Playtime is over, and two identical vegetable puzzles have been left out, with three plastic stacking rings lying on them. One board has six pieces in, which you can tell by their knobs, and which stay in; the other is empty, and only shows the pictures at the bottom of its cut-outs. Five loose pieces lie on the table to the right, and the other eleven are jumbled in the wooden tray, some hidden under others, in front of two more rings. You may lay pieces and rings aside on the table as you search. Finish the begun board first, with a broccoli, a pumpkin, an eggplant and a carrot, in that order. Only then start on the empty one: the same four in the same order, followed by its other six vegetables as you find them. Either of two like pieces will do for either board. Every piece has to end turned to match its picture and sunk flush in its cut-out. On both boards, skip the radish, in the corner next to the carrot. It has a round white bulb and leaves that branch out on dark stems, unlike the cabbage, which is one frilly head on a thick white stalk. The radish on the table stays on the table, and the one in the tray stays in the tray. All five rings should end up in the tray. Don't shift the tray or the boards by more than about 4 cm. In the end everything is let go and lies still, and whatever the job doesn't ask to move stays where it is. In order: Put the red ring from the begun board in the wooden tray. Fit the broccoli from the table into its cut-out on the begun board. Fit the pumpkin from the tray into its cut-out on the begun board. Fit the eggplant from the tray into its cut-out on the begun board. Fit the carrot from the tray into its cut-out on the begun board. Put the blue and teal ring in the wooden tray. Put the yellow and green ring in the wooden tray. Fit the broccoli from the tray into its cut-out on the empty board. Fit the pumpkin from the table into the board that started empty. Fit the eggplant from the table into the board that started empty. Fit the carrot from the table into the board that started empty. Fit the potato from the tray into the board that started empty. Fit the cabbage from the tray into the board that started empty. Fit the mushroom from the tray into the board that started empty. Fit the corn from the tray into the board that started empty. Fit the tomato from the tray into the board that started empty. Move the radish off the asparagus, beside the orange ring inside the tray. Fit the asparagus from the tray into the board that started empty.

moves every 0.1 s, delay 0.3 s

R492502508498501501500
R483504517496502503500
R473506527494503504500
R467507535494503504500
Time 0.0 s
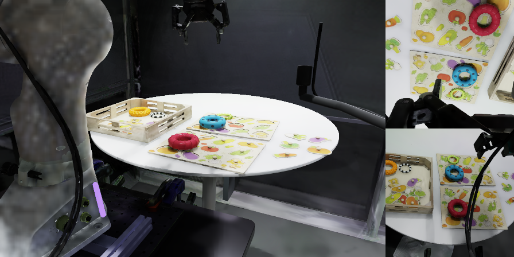C519 R507515473511598519404506526088e442418362

R464507540494504505500
R474505531495503504500
R474505531496503504500
R473505532496504504500
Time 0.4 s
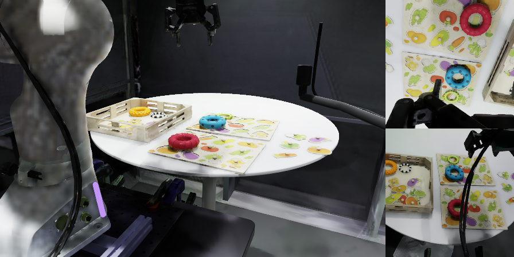C519 R500517479510598515404505527088e443418366

R468505535495504505500
R471504531496504505500
R470505533495504505500
R469506534495504505500
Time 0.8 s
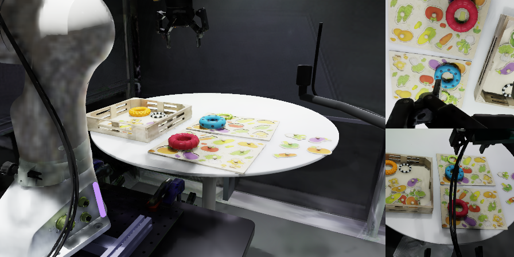C519 R493519487508599511404505528088e445418373

R466506537495504505500
R471505532496503504500
R470505532495503504500
R472505530495504504500
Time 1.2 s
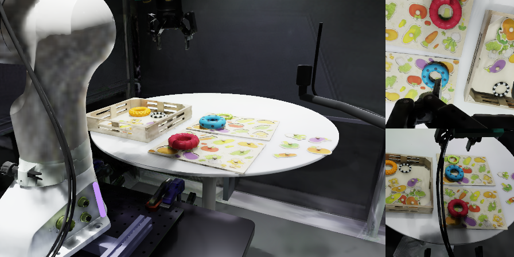C519 R484521495506600507405503530088e446418381

R473504529495504504500
R475504527496504504500
R479503522496503504500
R483502518496503504500
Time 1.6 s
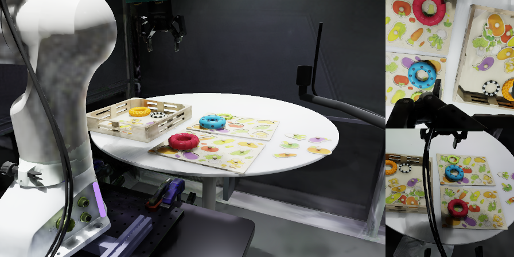C519 R476523503504600503405503532088e448420390

R485501515496503504500
R487500513497503504500
R487499512497503503500
R487499510497503503500
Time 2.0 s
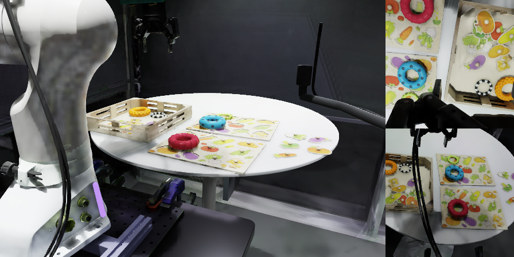C519 R470525510502600499406502533088e449422396

R487499510497503503500
R487500509497503503500
R489499508498503503500
R491499505498503503500
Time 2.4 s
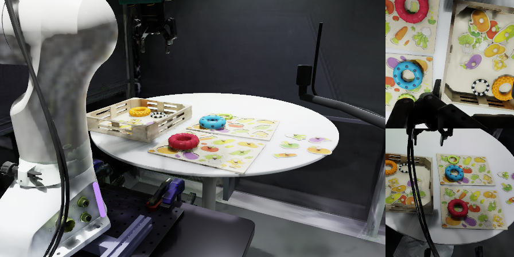C519 R468525512501600498406502534088e449423400

R493498503498503503500
R494498502498502502500
R494498502499502502500
R494498501
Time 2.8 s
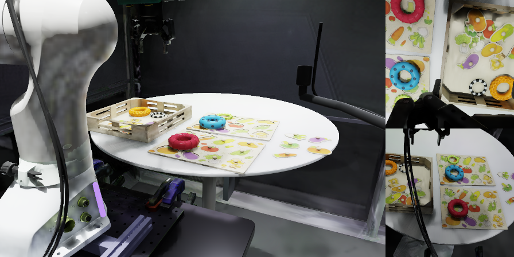C519 R467526514500600496406501535088e449424402

R495498501
R496499501
R498499501
hold
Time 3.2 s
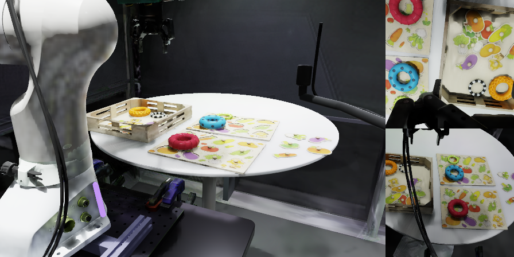C519 R466525514499600496407501536088e449424402

hold
hold
hold
R504509493500500500461
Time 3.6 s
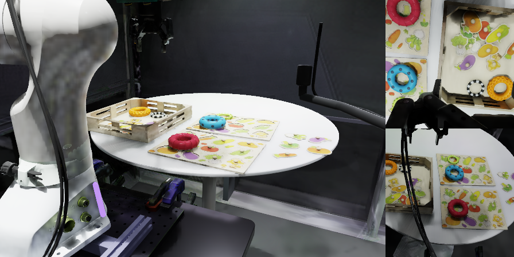C519 R465525514498600495407500536088e449424403

R508517487501500500460
R513528478501500499464
R518536472502500499474
R520537469503499499484
R521537466503498499494
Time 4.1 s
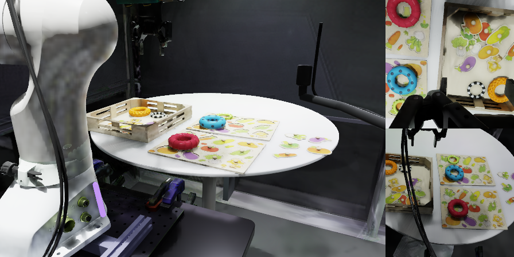C519 R465527513498600494407500537070e450424403

R521535464504498499500
R521534462504497499500
R516523468504497499500
R516522468504497498500
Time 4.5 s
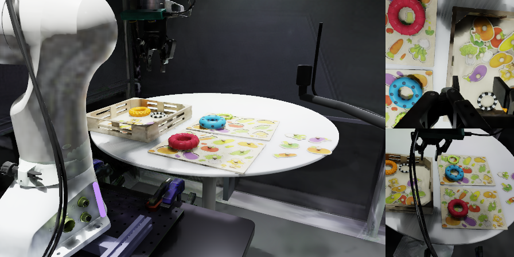C519 R470539507498600494408500539048e451424402

R516523468504497498500
R517528465504497498500
R515522470503496498500
R516523468503496498500
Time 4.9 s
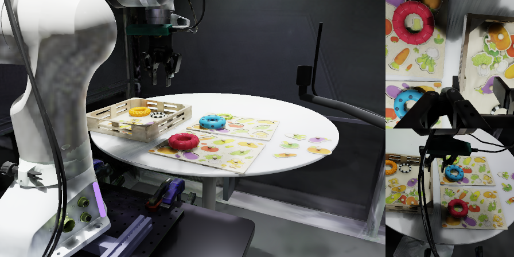C519 R474548500498600495408500539048e452424401

R517525468504496498500
R520529466504496498500
R516523471503496498500
R516523472503496498500
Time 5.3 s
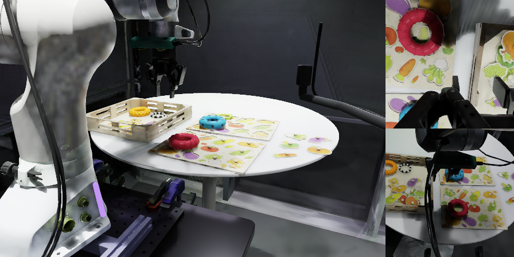C519 R478556493498600496408500540048e453424401

R514522475503496498500
R514523477503496498500
R514522478503496498500
R513519480502496498500
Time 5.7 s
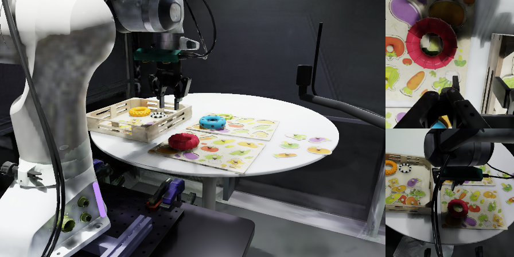C519 R482564486498600497408499540048e454424401

R511516484502495498500
R509513487502495498500
R507511490503495498500
R507510490503496498500
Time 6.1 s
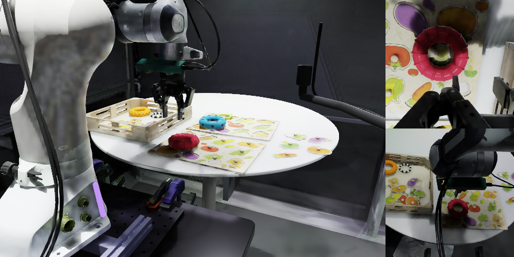C519 R485570481498600498408499540048e456425402

R507510490502496498500
R507510490502496498500
R507508491502495498500
R506505492502495498500
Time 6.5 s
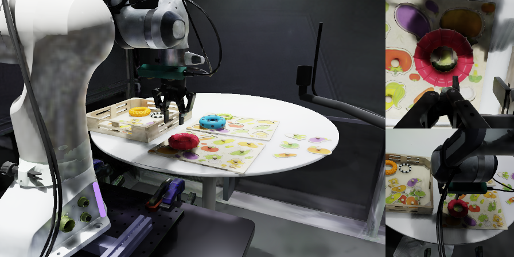C519 R485574480498600498408499540048e457425403

R506503493502495498500
R506501493502496498500
R506500494502496498500
R506500493502496498500
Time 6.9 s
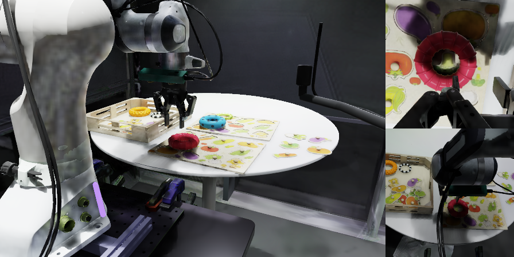C519 R486576479498600498408499540048e457426404

R505500493502496498500
R503499494501497498500
R501497496
R499496499
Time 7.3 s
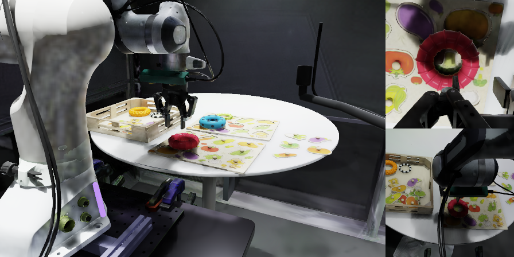C519 R487576479499600499408499538048e457426404

R499495500
R499496501
R499498500
hold
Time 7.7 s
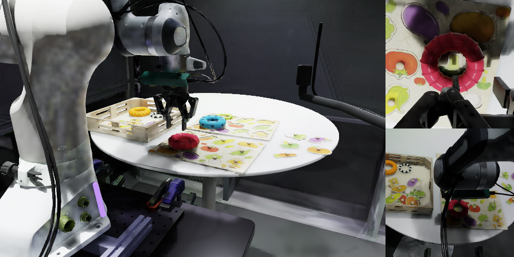C519 R488576478500600500407500536048e458426404

hold
hold
hold
hold
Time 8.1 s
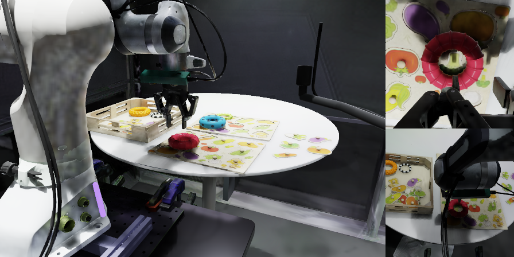C519 R487575477501600501407500536048e457425403

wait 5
R497505496
R496510492
R496517491
R497520493
R499521497
R500520500
R501516502
R502514503
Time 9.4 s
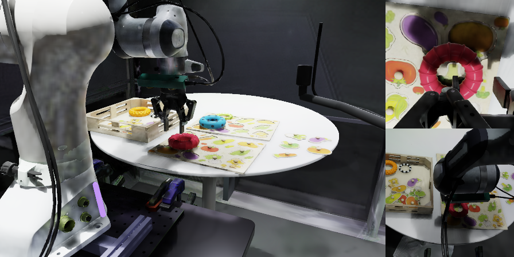C519 R486579474500600499407500536048e457426404

R503513503
R503513504
R503514504
R503513504
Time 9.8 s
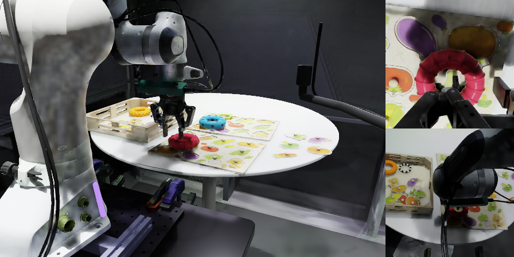C519 R485583473500600498407500536048e459427407

R503510505
R503507505
R504505506
R504503506
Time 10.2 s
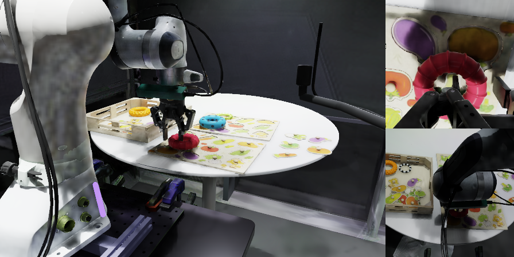C519 R485585473500600499407500536048e459428409

R504503506
R503503505
R502503503
R501502503
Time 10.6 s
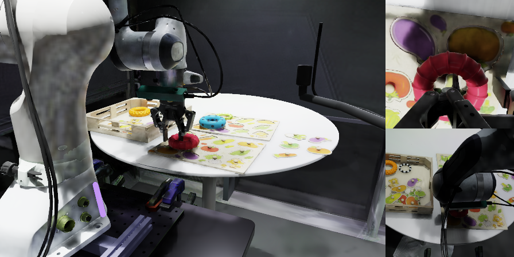C519 R485586473500600499407500536048e460429409

R501501502
hold
hold
hold
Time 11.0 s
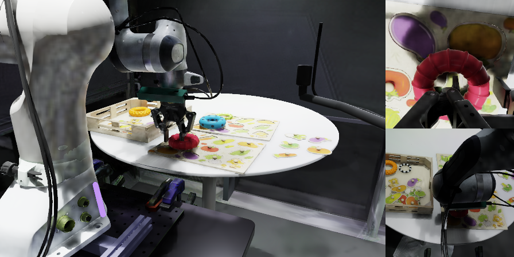C519 R486587474500600500407500536048e460430410

hold
hold
R500499499500500500460
R500499499500500500460
R500499499500500500460
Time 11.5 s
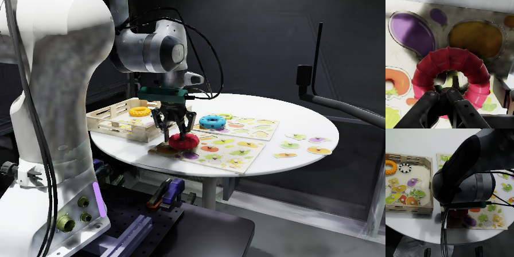C519 R486587475500600500407500536048e460430411

R500499499500500500465
R500499499500500500472
R500499499500500500472
R499499499500500500472
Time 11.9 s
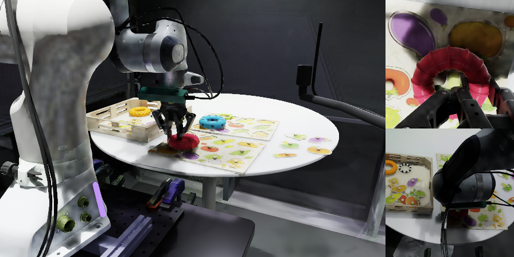C519 R486587475501600500407500536028e460430411

hold
hold
hold
hold
hold
R499500499
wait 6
R500488499500498500490
R500476499500496500490
R494458509500489501490
R488443518499483501490
R480450529500480501490
R476462538500481501490
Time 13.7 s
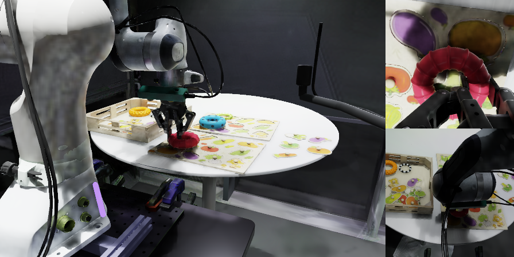C519 R486585475501600500406501535028e459429409

R474478542499482501490
R480492534499486501490
R481500537498486501490
R482504540498485501490
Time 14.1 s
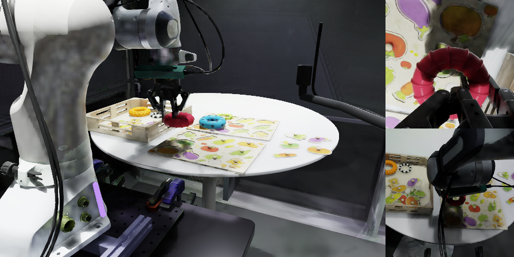C519 R481571482501600501402501520028e455424402

R480506546498483502490
R483507541498486502490
R481508543498486502490
R481508545498485502490
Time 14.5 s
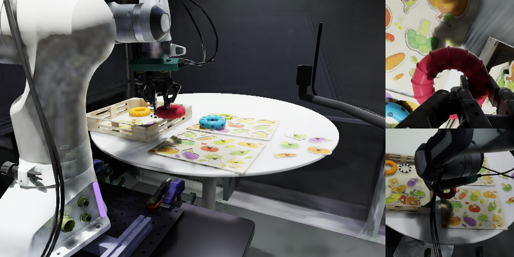C519 R474568491502600502400502508028e453425404

R478507549498484502490
R481507542498486502490
R480507544498486501490
R480507545498485501490
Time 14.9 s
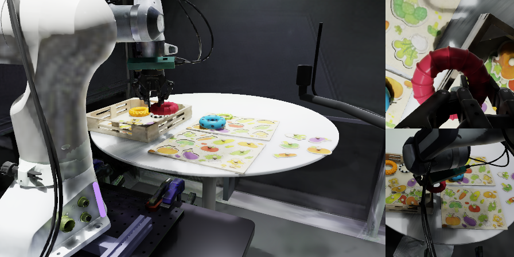C519 R468569501501600502400502495028e453428410

R477507549498484502490
R481507542498486502490
R480508544498486502490
R480508545498485502490
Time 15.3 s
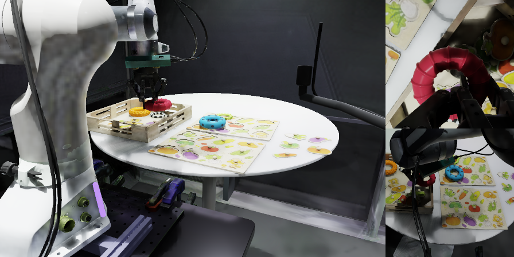C519 R461569511502600502401502483028e453432416

R477508549498484502490
R480508542498487502490
R479508544498486502490
R479509545498485502490
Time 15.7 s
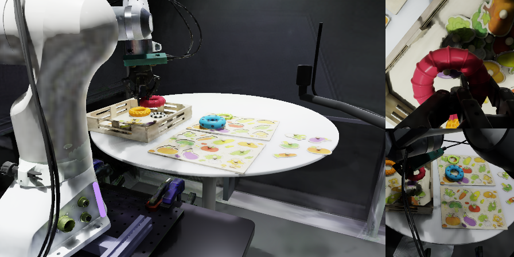C519 R455569522502600502404502471028e452436422

R476508549498484502490
R480508543499487502490
R481514542499486502490
R483518538498486502490
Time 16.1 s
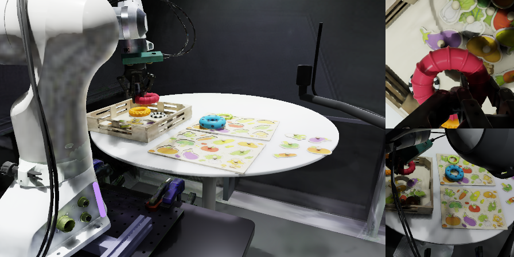C519 R448569532502600501408502460028e451442429

R485520536498486502490
R486520533498488503490
R489517528498490503490
R493518521498492503490
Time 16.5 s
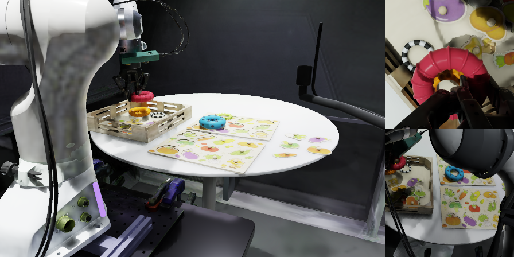C519 R442570541502600502414503449028e450448435

R497518515499493502490
R498518510499494502490
R499517508499495502490
R498516508499495503490
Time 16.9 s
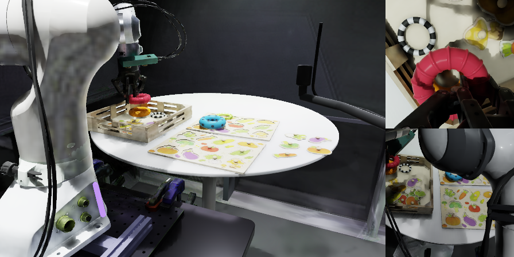C519 R439574547502600501418502443028e449454439

R498516508499495503490
R498516509500495503490
R498513508500496503490
R498511508500497502490
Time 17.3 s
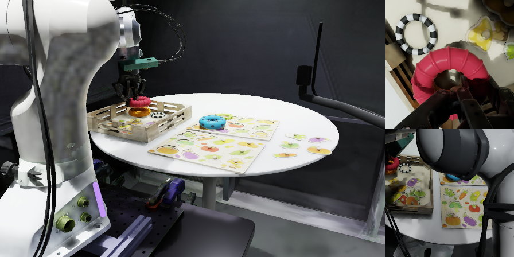C519 R439578547502600500420502441028e449457441

R498508509500497502490
R498507509501497503490
R498506508501497503490
R498506508500497503490
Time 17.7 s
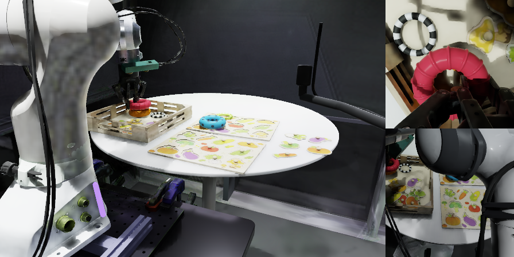C519 R439580547502600500420501439028e449458442

R498506507500498503490
R498505505
R499503503
hold
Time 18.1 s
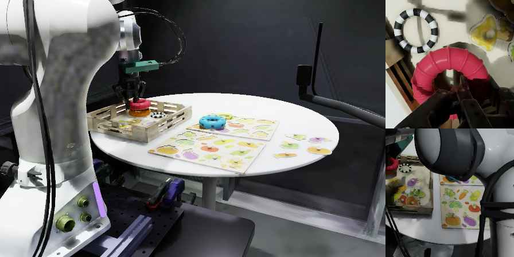C519 R439580549502600500422502438028e450459442

hold
R499498498
R498498497
R498498496
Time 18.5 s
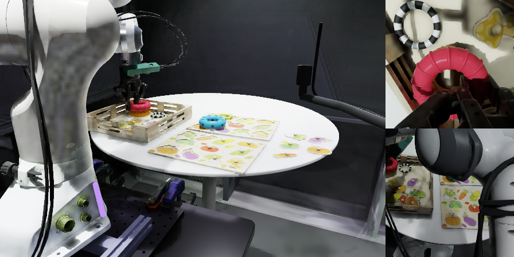C519 R439582550500600500422500437028e450461443

R499499496
R500499496
R500499497
R500498497
